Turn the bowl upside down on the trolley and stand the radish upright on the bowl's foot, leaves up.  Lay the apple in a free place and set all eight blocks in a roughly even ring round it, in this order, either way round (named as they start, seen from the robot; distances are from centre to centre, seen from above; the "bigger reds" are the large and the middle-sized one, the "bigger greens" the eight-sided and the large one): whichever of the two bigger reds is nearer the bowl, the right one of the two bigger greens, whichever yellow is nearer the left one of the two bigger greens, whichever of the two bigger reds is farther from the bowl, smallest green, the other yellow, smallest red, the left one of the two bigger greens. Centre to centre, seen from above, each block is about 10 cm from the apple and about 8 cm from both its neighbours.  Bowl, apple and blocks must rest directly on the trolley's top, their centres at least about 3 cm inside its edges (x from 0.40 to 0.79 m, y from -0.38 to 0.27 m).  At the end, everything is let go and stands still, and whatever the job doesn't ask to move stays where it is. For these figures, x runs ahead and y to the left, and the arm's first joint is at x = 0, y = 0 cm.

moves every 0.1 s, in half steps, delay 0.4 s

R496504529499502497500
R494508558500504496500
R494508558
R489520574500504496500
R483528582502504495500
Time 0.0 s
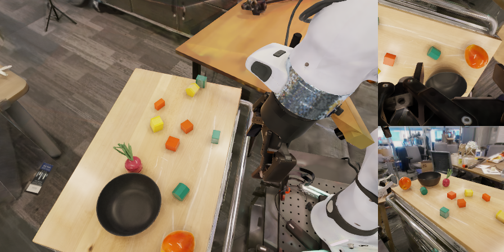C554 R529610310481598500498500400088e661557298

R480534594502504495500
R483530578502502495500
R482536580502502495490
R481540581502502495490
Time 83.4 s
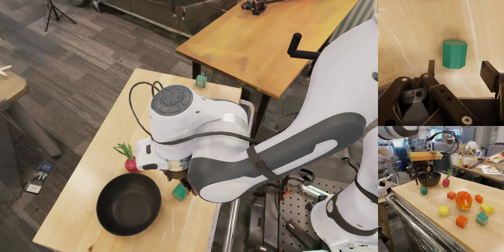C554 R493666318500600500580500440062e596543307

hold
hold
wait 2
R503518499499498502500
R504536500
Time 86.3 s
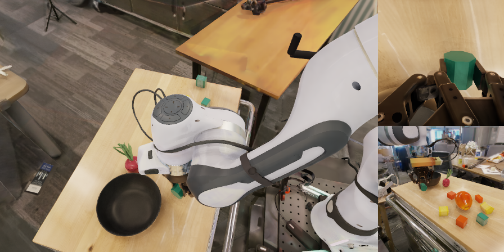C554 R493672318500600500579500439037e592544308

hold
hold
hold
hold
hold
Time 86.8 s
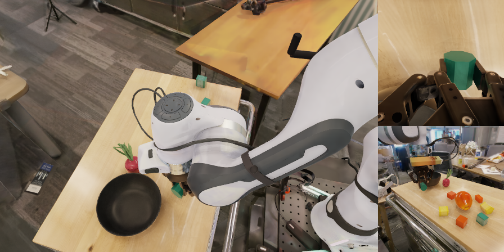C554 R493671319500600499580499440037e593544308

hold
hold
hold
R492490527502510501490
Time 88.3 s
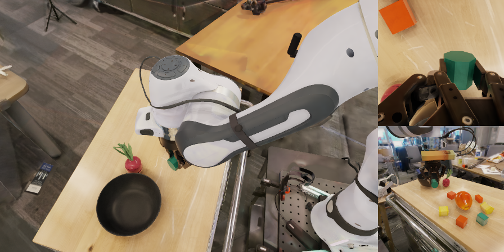C554 R490665337499600500568501427037e592544311

R456514570499532497490
R453514582499536497490
R458516565499530497490
R457520568499530497490
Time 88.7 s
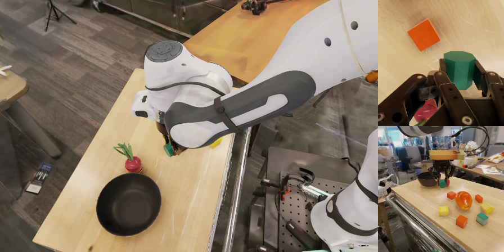C554 R486664348499600500558501419037e588546313

R455522572499532497490
R451522581499536497490
R458520565501528498490
R459532558501526498490
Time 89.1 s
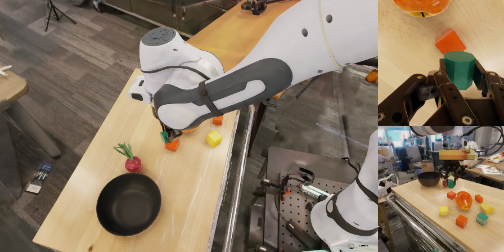C554 R483664360499600500546500411037e582548316

R462540546501524498490
R464544541499524497490
R469548530498518499490
R474548519500514500490
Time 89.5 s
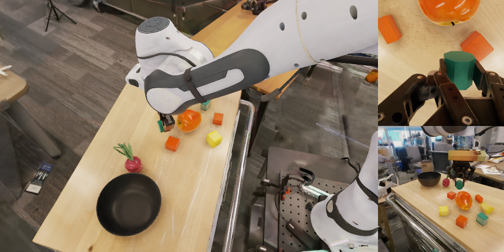C554 R479665369499600500536500407037e577551318

R478546510500510500490
R477540507502508501490
R477532507502508501490
R475530506503508503490
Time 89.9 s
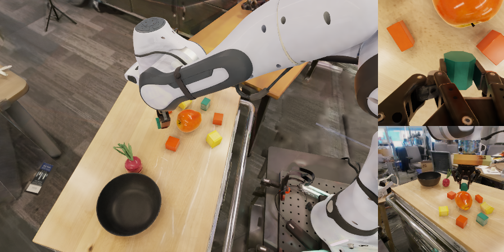C554 R478670375500600499529499404037e572554321

R476530505503508503490
R478534505503508503490
R479536504501508503490
R479532502501508503490
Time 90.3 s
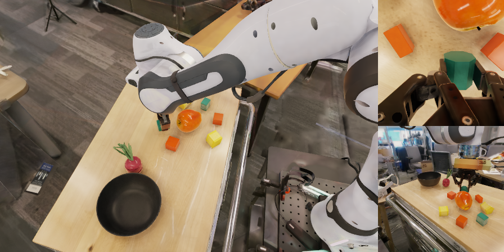C554 R478673375501600499529499404037e570556321

R481526503501508503490
R481520504503506503490
R479516504503506503490
R481516504503506503490
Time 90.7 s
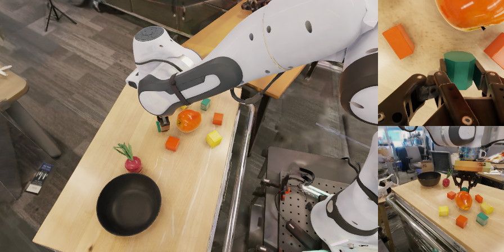C554 R477675375501600499528499404037e569556322

R484516502501506503490
R487512501
R490506498
R494500499
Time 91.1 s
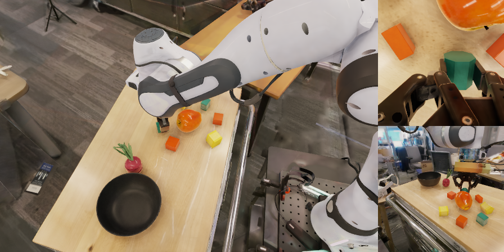C554 R476677375500600500527500404037e568557322

R496496498
hold
hold
hold
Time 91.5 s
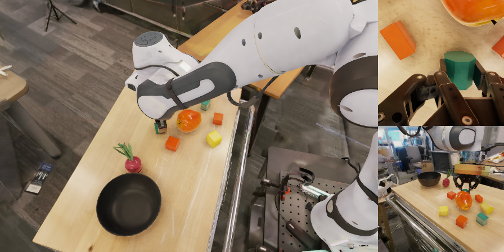C554 R475679376500600500525500403037e566558322

R503500499
R503500499
R503500499
R503500499
R503500499
R503500499
R503498499501500498523
R503498499501500498523
R504470500501500498523
R504444500501500498516
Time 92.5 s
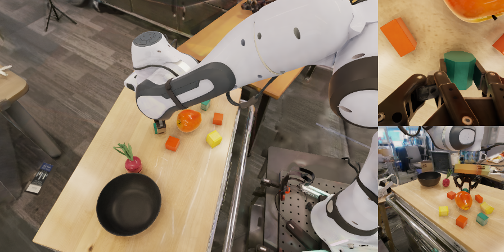C554 R474678376499600500525500403037e566558322

R520420524501510498507
R536406547501520498500
R555420568501526498500
R564440579501526498500
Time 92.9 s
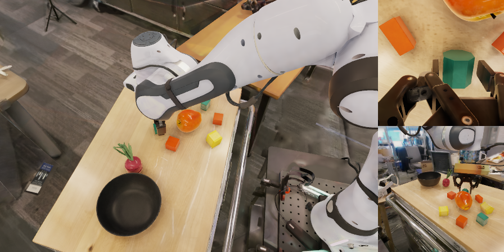C554 R474677375499600500525500403060e567558322

R566460582501526498500
R549476557502518496500
R548484554501518498495
R549486557501520498495
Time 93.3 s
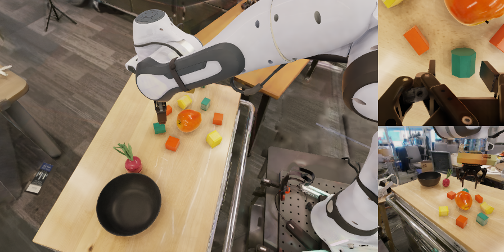C554 R477666382499600499516500401060e570555322

R557486569501524498500
R546486553501518498500
R547488556499518497500
R546488560498520499500
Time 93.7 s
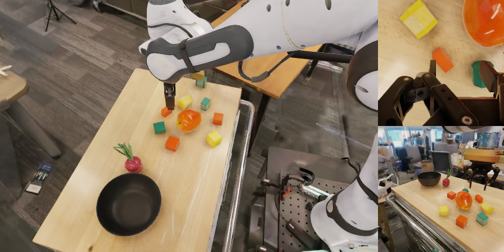C554 R484663392499600500505500400057e573554324

R552490571498524499500
R541492555498518499500
R541498560498518499500
R540502564498520499500
